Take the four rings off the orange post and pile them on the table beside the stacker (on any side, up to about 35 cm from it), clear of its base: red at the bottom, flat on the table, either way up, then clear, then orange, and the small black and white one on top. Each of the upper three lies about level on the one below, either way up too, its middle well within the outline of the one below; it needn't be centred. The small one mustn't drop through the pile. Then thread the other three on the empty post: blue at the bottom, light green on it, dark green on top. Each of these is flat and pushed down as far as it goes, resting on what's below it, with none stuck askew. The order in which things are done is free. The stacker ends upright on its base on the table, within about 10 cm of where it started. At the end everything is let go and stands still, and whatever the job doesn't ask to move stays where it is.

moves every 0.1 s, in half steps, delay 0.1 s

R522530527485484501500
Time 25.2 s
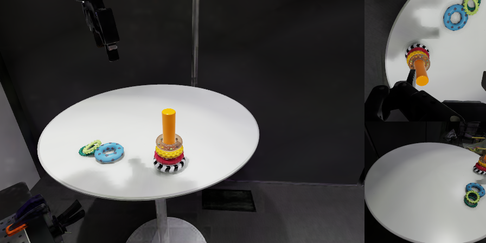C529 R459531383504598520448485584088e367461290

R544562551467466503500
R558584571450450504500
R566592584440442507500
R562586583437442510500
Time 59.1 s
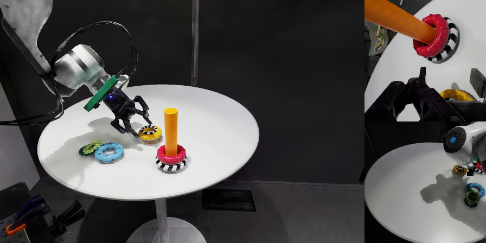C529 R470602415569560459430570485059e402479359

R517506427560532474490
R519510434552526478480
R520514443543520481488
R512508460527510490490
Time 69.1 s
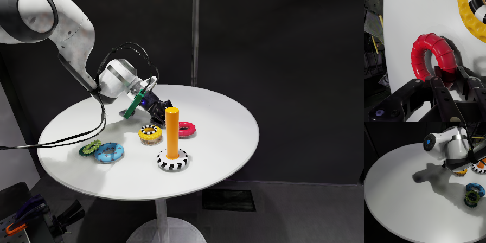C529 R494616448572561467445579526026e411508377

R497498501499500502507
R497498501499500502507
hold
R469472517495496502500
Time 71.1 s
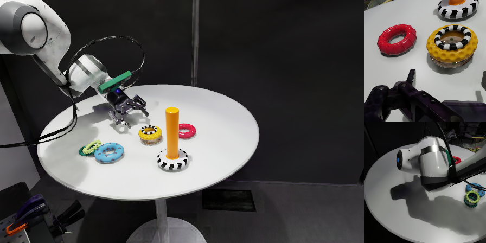C529 R460612446570548447433519428088e399514382

R515534446459470509500
R519518464476480502500
R521506482490488499500
R518498496499492497500
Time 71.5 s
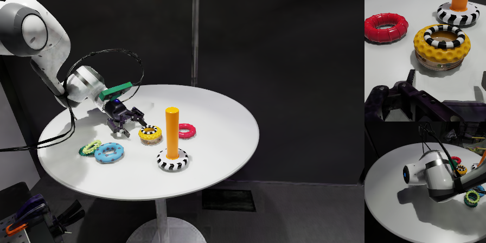C529 R459617439573542446440500420088e399515383

R516494501501492496500
R513494505501492496500
R513494505503492497500
R513496505503492497500
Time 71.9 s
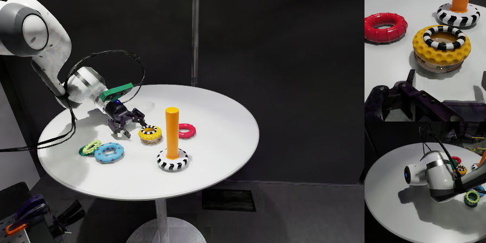C529 R460617438573541445441498419088e399514383

R509496503503494497500
R506498500503496497500
hold
hold
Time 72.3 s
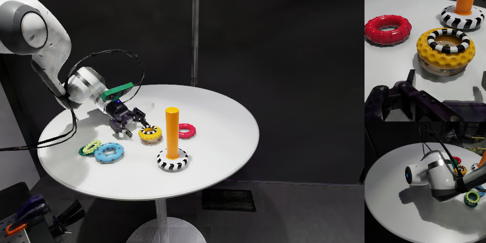C529 R462617439575541447443498418088e399514382

hold
hold
hold
hold
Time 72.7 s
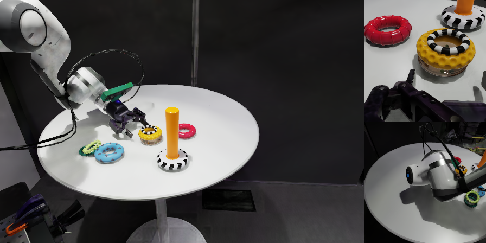C529 R462617438575541448443500418088e399513382

hold
hold
hold
hold
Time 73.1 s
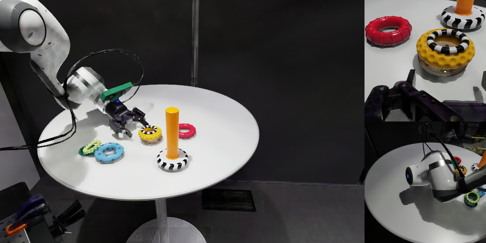C529 R462616439575541448443500418088e399513382

hold
R525512483
R550520466
R557520463
R553516463
R543510468
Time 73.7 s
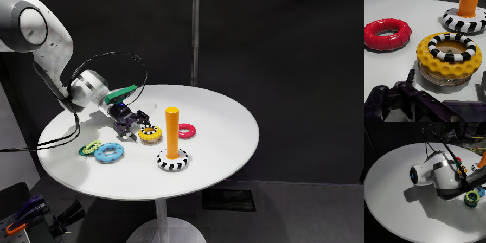C529 R468618435576539448443500418088e400513382

R535504472
R524500481
R515498486
R507498492
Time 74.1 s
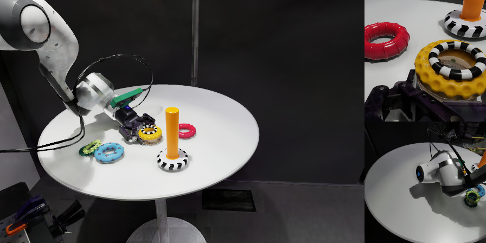C529 R473620432576539448443500418088e403512381

R502500494
R501500496
hold
hold
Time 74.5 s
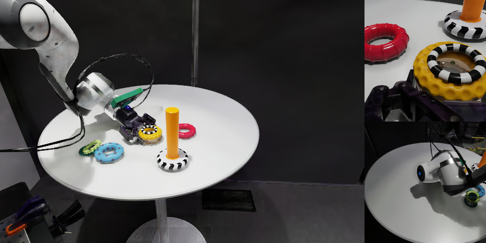C529 R473619431576539448443500418088e403511380

hold
R499500497501500503471
R498502499499500502471
R496502501499500502475
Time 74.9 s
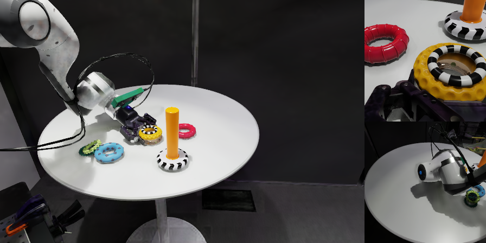C529 R474619431575540448443500418084e404510380

R497502501500500500476
R507458505500498500476
R516416508500496500476
R558386522500490500490
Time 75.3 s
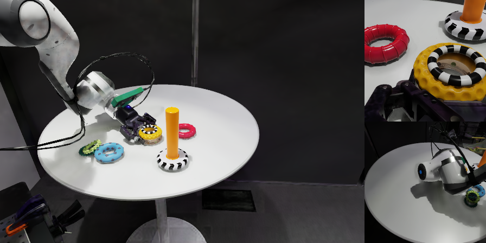C529 R474618431576541449444501417084e404509379

R594372533497484501490
R639402544497478503490
R670438553495474502490
R659494549495476502490
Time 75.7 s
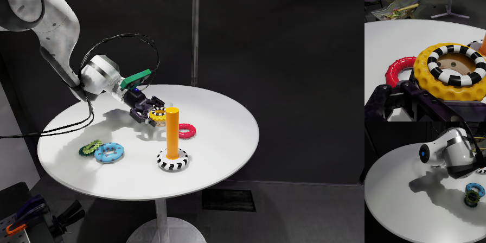C529 R488601437580541456450503413084e407502375

R635534549493482502490
R579564540494488500490
R534582535492494497490
R506572532493496495490
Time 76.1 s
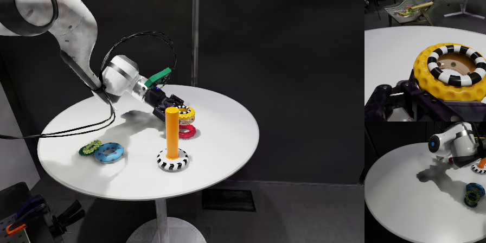C529 R506604439582543462458502409084e414504374

R496554528493498495490
R501526528498498495490
R505506527498500493490
R510496525500500494490
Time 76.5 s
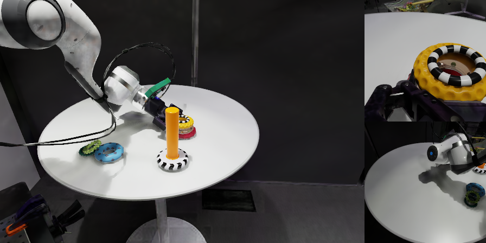C529 R504612440582543462459499409084e414510376

R509496522498500493490
R509498518498500493490
R509500518498500493490
R509498516498500493490
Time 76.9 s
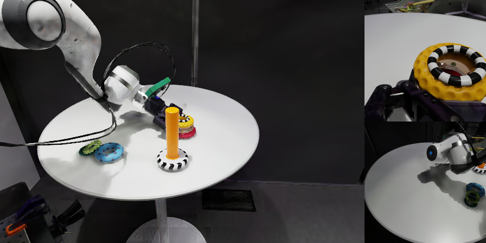C529 R504612441582543463459500409084e414511377

R507496515
R505494510
R503494503
R501494498
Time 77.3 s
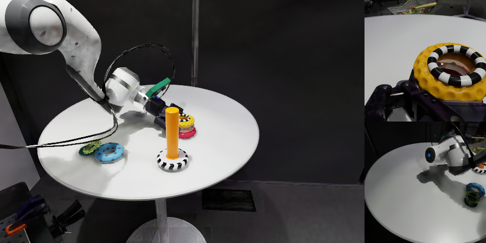C529 R505613443584541463460501409084e413514378

R499494496
R499496496
R498498495
R498500495
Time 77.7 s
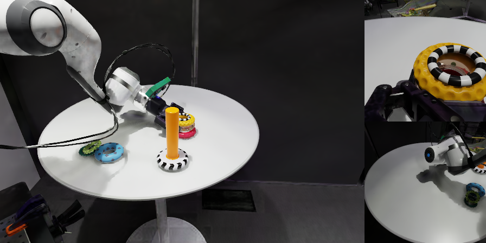C529 R506612443584540463459501409084e413514378

R498500495
R497500497
R497500497
R497500497
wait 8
R499504497
R499510497
R499510497
R499510497
R501508498499500502514
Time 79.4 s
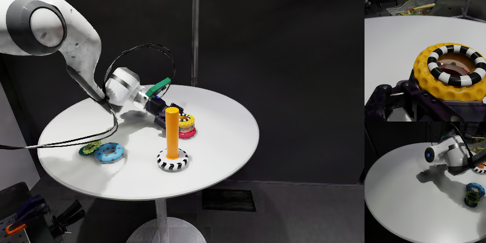C529 R505612443583540462459500409084e413514378

R500508500500500500505
R500506500500500500505
R500506500
R475512510
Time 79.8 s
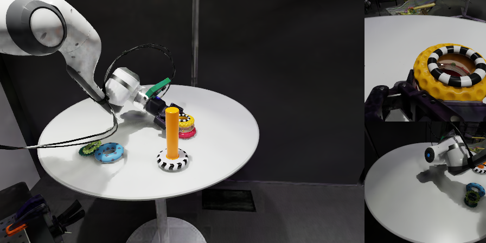C529 R505613443583540462459500409088e413514378

R450518523
R421516532504504501500
R403510536506508500500
R409498524520524498500
R425486510533538497500
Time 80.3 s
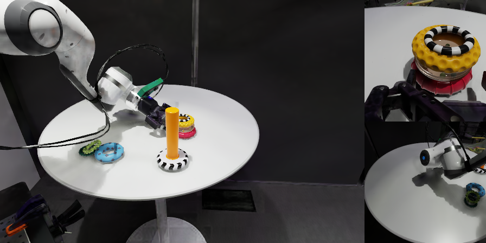C529 R496614445582542462458499409088e410514379

R436478497546552497500
R441474488554562498500
R443474482554566498500
R445478483554566496500
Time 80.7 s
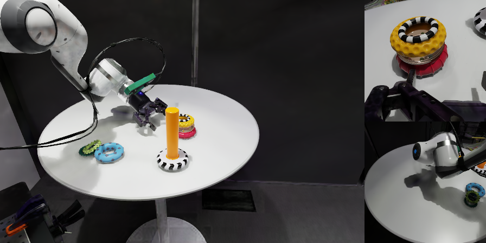C529 R483612445571551452437516424088e407513380

R449482482551566494500
R453486482549568492500
R454488480546568490500
R454488480544570488500
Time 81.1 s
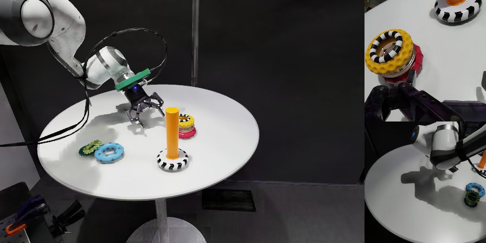C529 R474609442555563445417533455088e408508378

R454486480543570487500
R453486477541570485500
R452484473538572483500
R450484468534572480500
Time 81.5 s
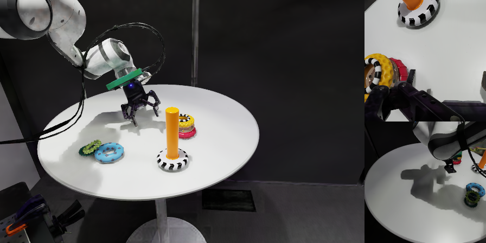C529 R468608440541572443410542488088e409505376

R450486468531572479494
R450486466529572476494
R449488465526574475488
R451490464524574472493
